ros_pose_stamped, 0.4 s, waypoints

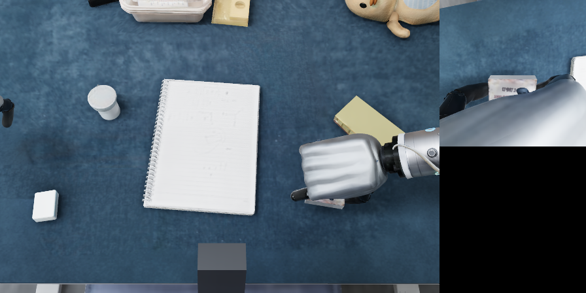R 261 -162 66, 0 0 -100, 13 99 0, 56, tips 14 79 126, 15 124 150, -9 77 97, -18 85 78, -40 99 85. L 303 352 102, 0 -1 -100, 100 -5 0, 73, tips -18 77 124, -7 140 142, 9 86 83, 29 82 78, 45 94 67. Camera -2 1 705, 46 1 -89, 3 -100 1
right_pose: {position: {x: 0.2608, y: -0.1621, z: 0.0659}, orientation: {x: 0.067, y: 0.998, z: -0.002, w: 0.001}}
right_gripper: {position: 0.0555}
right_thumb: {thumb_x: 0.0145, thumb_y: 0.0790, thumb_z: 0.1263}
right_index: {index_x: 0.0154, index_y: 0.1244, index_z: 0.1499}
right_middle: {middle_x: -0.0085, middle_y: 0.0768, middle_z: 0.0974}
right_ring: {ring_x: -0.0178, ring_y: 0.0848, ring_z: 0.0785}
right_little: {little_x: -0.0404, little_y: 0.0988, little_z: 0.0854}
left_pose: {position: {x: 0.3030, y: 0.3519, z: 0.1017}, orientation: {x: 0.725, y: 0.688, z: -0.003, w: 0.004}}
left_gripper: {position: 0.0727}
left_thumb: {thumb_x: -0.0176, thumb_y: 0.0773, thumb_z: 0.1244}
left_index: {index_x: -0.0067, index_y: 0.1399, index_z: 0.1424}
left_middle: {middle_x: 0.0090, middle_y: 0.0862, middle_z: 0.0826}
left_ring: {ring_x: 0.0292, ring_y: 0.0818, ring_z: 0.0785}
left_little: {little_x: 0.0449, little_y: 0.0942, little_z: 0.0669}

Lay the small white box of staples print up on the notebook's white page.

right_pose: {position: {x: 0.2762, y: -0.1159, z: 0.0967}, orientation: {x: 0.054, y: 0.999, z: 0.000, w: 0.001}}
right_gripper: {position: 0.0114}
right_thumb: {thumb_x: 0.0145, thumb_y: 0.0789, thumb_z: 0.1263}
left_pose: {position: {x: 0.2854, y: 0.3350, z: 0.0918}, orientation: {x: 0.710, y: 0.704, z: -0.021, w: 0.026}}
left_gripper: {position: 0.0754}
